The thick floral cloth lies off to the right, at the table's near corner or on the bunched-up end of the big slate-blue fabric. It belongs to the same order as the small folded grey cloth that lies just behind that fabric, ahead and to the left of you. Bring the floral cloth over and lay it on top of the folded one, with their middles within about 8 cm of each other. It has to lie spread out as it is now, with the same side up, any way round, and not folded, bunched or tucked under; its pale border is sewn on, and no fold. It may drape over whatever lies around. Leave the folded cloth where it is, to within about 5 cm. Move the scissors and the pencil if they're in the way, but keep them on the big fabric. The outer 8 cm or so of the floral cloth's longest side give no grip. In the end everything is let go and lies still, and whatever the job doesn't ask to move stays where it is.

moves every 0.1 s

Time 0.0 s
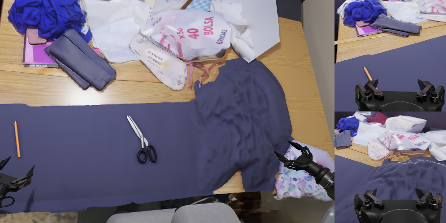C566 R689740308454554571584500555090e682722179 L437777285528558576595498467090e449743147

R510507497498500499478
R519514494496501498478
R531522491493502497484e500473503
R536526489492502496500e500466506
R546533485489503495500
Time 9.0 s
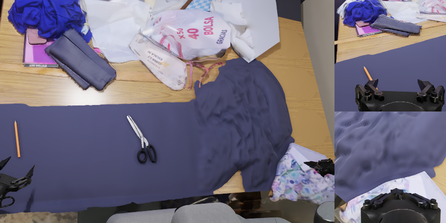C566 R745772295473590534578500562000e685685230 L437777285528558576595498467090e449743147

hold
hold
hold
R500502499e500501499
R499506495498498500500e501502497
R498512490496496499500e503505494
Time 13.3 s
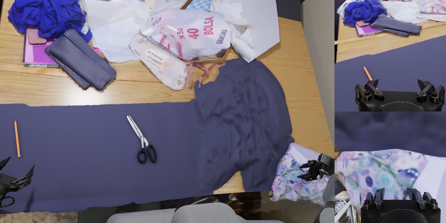C566 R755793285500600500546500589054e688691226 L437777285528558576595498467089e449743147

R502503496
R500504498
R500506498e498494506
R499507499e497494508
R500505497
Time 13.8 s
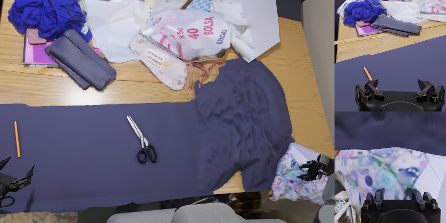C566 R755794285500600501546499589054e687690228 L437777285528558576595498467089e449743147

R500506497
R499507497
R499509497
R500500500500500500500
R500500500
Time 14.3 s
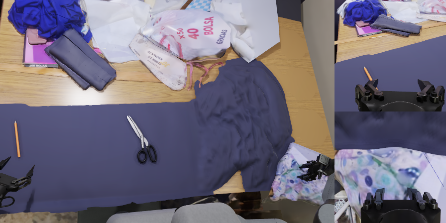C566 R756795285501600501546499589054e687690228 L437777285528558576595498467089e449743147

hold
hold
R499502499500500500460
R499502499500500500460
R498502498499500501460
R498503497499500501471
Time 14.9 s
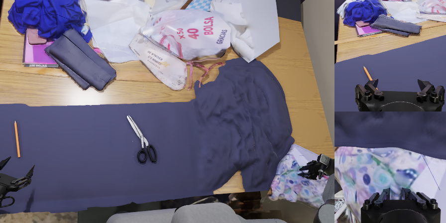C566 R756794285501600501546498589029e687690228 L437777285528558576595498467089e449743147

R498503499499500501472
R498503499500500500473
R498502500
hold
hold
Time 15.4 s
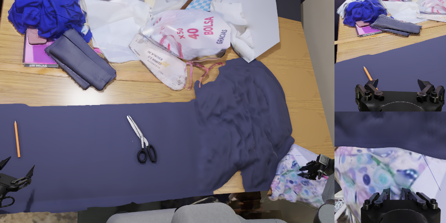C566 R756795285501600501546498589029e687690228 L437777285528558576595498467089e449743147

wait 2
R499500500499500501540
R499500500499500501540
R499501501500500500535
R499503500500499500516
hold
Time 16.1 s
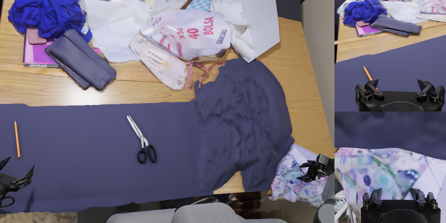C566 R756795284501600500546499589066e687690228 L437777285528558576595498467089e449743147

hold
hold
hold
R499494500501502501500
R498488500502504502500
R498487499506511504500
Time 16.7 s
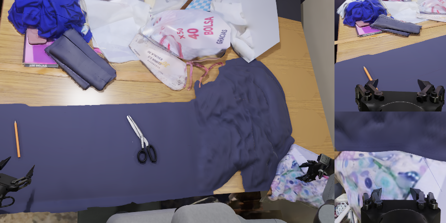C566 R754794285497600503550499587067e687690227 L437777285528558576595498467089e449743147

R500488499509518506500
R501490496510522508500e499498491
R500492497511524509500e499498490
R502493493510525509500
R502492494511525509500
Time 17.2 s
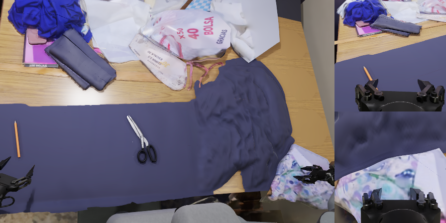C566 R751791285485596524580498559067e687690222 L437777285528558576595498467089e449743147

R501492495512525509500
R501492495512525509500
R501494495507515505500
R502496496502505501500
R502496499
